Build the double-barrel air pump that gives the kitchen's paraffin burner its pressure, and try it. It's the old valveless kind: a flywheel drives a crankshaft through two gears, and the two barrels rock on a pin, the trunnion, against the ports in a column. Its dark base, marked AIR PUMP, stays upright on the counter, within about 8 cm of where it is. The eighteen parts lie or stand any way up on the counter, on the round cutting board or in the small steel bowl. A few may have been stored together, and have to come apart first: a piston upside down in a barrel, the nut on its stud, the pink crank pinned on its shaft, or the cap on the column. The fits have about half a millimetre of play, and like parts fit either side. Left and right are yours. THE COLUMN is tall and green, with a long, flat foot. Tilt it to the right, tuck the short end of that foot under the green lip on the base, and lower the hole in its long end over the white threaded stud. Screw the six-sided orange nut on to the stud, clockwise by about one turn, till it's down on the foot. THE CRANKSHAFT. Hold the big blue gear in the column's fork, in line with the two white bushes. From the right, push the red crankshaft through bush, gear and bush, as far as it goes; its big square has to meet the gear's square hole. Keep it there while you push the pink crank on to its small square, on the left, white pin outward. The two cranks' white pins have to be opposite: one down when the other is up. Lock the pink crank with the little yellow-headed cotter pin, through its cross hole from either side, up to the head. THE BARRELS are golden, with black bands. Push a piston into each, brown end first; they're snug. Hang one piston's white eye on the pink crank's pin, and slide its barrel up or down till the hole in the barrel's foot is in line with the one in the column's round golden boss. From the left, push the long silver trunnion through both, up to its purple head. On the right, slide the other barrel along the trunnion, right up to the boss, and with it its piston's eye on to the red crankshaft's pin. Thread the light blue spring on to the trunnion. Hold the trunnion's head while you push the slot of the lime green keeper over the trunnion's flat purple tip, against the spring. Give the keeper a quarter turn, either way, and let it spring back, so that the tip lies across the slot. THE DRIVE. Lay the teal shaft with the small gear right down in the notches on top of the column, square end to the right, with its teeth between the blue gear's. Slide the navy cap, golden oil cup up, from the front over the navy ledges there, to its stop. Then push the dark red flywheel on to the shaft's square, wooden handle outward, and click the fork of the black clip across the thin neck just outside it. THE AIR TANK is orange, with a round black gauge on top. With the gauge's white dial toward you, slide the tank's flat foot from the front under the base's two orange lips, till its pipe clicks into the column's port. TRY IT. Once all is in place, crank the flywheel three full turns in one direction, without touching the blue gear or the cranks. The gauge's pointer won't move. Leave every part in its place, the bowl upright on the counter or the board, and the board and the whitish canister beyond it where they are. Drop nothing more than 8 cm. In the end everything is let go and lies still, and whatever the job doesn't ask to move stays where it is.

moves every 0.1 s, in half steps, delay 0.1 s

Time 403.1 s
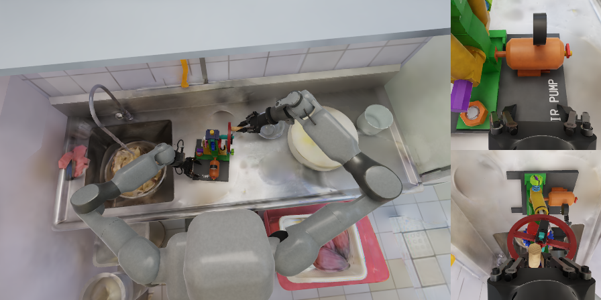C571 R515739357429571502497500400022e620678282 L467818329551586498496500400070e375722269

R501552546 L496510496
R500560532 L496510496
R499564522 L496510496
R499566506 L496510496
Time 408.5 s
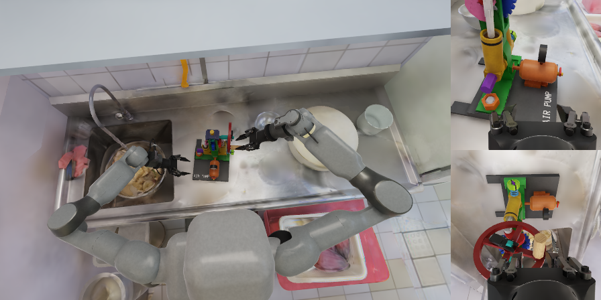C571 R514743340430571502497500400041e628682271 L452794328579560510516494401069e363716245

R500498504 L426426499511474459500
L424426499515472461500
L422424499516472464500
R508492501 L428432497516474470500
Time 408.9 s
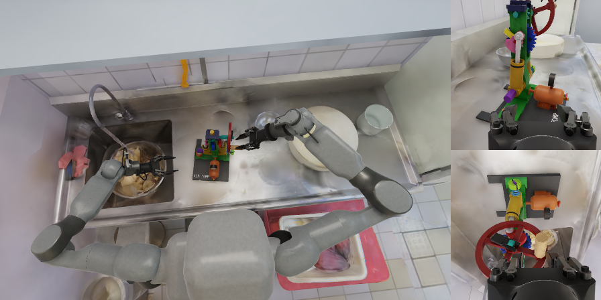C571 R514743340430571502497500400041e628682271 L437777328590532531534497406069e359712228

R516484500 L436440496515478478500
R530470502 L458460497510484485500
R540460501 L476474497507490491500
R544454503 L494488497503496494500
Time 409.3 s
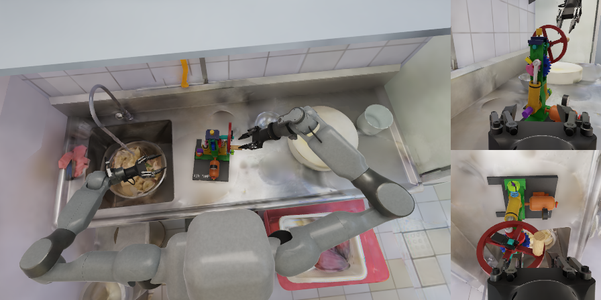C571 R518739340430571501498499400041e629682269 L428768328588519543544500410069e358707220

R546452505e511494471 L498498498
R536464504e507492479
R528474505
R514490502
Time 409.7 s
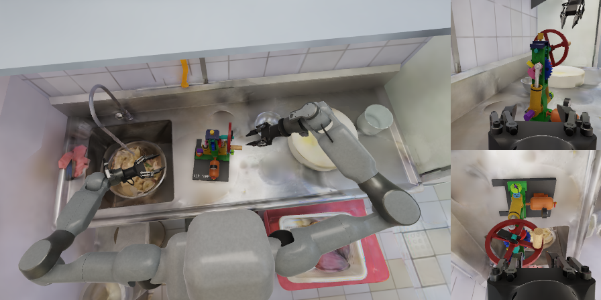C571 R525731340430571502497499400041e630681265 L427767328588517545545500411069e358707219

R506498503
R502504498
R502504498
R502504498
hold
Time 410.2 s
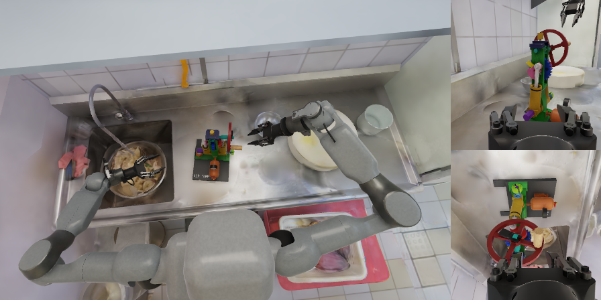C571 R527730340430571502497500400041e631681264 L427767328588517544545500411069e358707219

hold
hold
hold
hold
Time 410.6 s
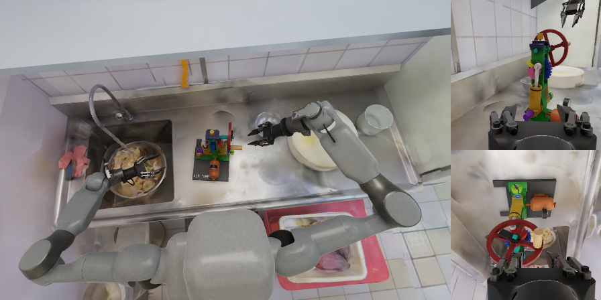C571 R527731340430571502497500400041e631681264 L427767328588517544545500411069e358707219

hold
hold
hold
hold
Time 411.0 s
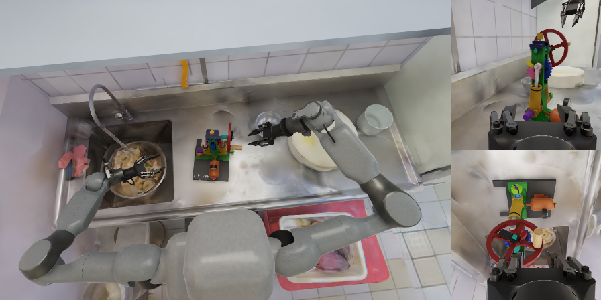C571 R527731340430571502497500400041e631681264 L427767328588517544545500411069e358707219

hold
hold
hold
hold
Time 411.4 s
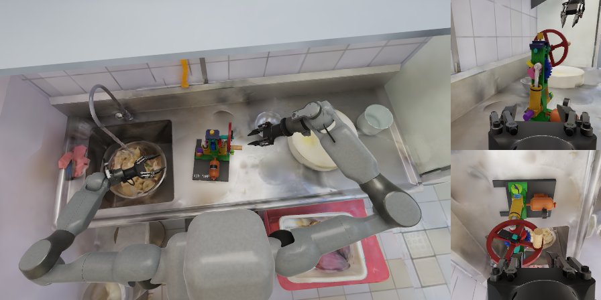C571 R527731340430571502497500400041e631681264 L427767328588517544545500411069e358707219

done
